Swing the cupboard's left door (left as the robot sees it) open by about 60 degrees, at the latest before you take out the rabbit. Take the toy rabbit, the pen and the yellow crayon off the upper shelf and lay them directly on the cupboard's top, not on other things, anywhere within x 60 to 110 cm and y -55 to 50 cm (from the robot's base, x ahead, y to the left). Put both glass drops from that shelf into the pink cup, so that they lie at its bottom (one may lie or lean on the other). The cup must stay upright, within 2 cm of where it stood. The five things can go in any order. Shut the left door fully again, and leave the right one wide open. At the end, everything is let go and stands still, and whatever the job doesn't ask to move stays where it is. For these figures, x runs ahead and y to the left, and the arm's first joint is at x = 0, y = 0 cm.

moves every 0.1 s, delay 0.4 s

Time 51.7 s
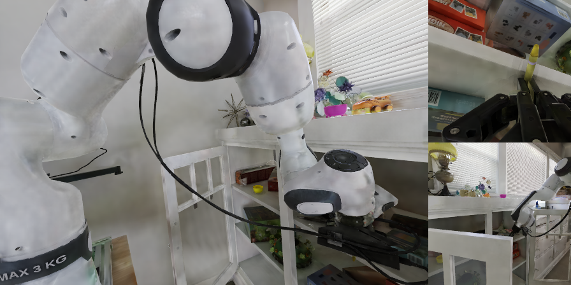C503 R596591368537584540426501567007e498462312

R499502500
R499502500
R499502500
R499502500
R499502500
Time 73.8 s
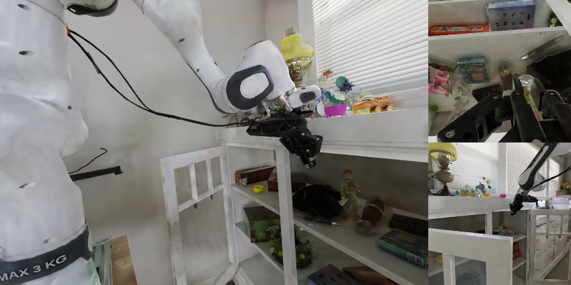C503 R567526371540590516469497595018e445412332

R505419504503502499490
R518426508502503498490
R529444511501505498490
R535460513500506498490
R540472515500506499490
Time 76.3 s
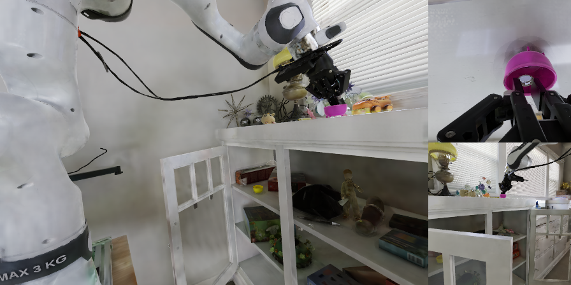C503 R597488380549586512475501597018e454415334

R495490501502502498507
R495490501502502498507
R495491501502502499500
R493493500
R493495500
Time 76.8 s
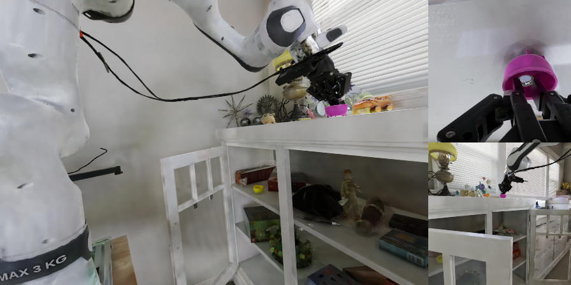C503 R598489380549586512475501597022e455416334

R493497500
R495500500
R497501500
R499502501
hold
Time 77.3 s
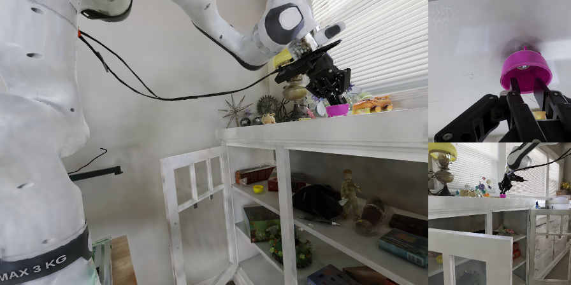C503 R597486380551585512476500597024e454415334

hold
hold
hold
hold
hold
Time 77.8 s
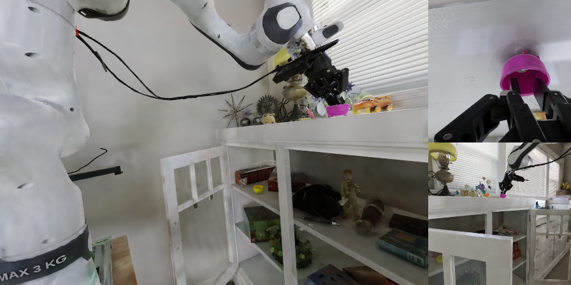C503 R596486380550586512476500597024e452415333

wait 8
R500489500
R498479499
R483478497498499501500
R467480494495498502500
R460485493494498503500
R450492490492497503508
R444499486491496503508
R440504483490496502505
R451504484491497501500
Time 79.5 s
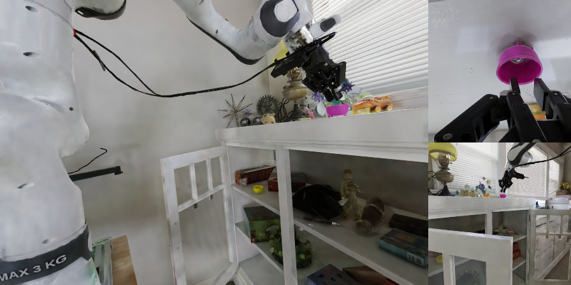C503 R594481381550586512476500597024e450414333

R451511485491496501500
R451517487492496502500
R447523489491495502500
R458518490493496501500
R464524493494495500505
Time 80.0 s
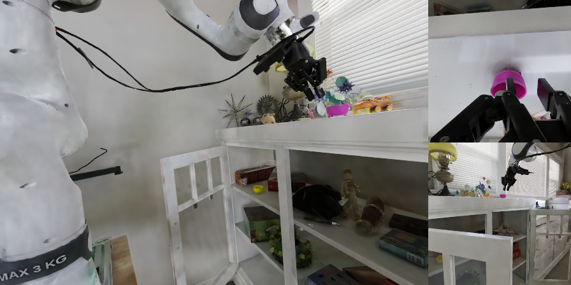C503 R579480380547588509472505596033e439410330

R469530495495495499505
R471539497496493498500
R478531498496494498500
R482534499497493497500
R486535501498493497500
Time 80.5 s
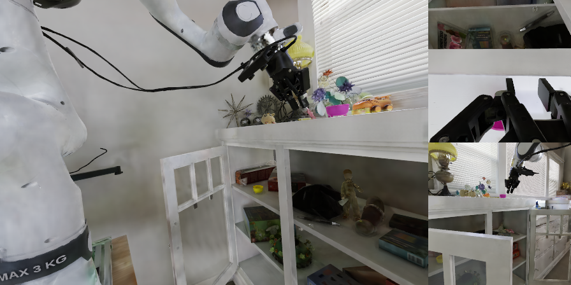C503 R567487378543590506469508595036e431409328

R487541502498492497500
R490533502498493497500
R493537504498493498500
R495540505499493498500
R495546507499492498500
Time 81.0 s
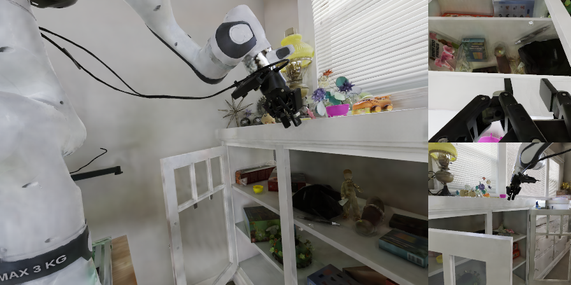C503 R561500379543590508465508593038e430409328

R496537505499493498500
R496539505499492498500
R496540506500492498500
R495545507500492498500
R495536506500493498500
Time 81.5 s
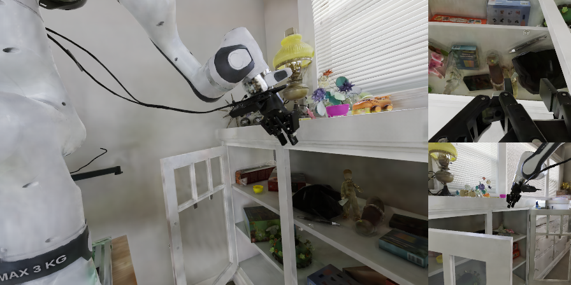C503 R558514381543590511461507592038e434409330

R495538507500493498500
R496540507501492498500
R495545508501492498500
R495536506501493498500
R495538508501493499500
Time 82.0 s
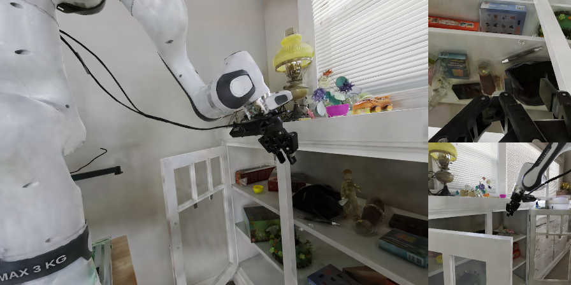C503 R557528383542589515456506590038e443411333

R495540509501493499500
R495545510502492498500
R496536508502494498500
R499538508502493498500
R502539509502493498500
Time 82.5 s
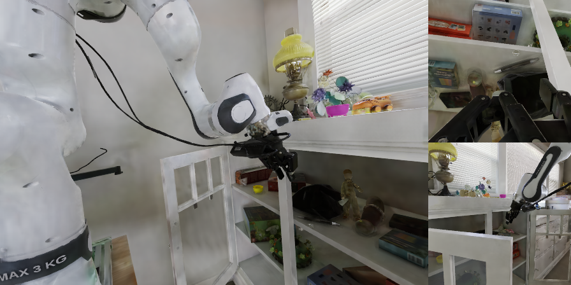C503 R556542385542589518451505587038e452415336

R505543511503492498500
R506533510502493498500
R512535513503492498500
R518535515503491497500
R523538518504489497500
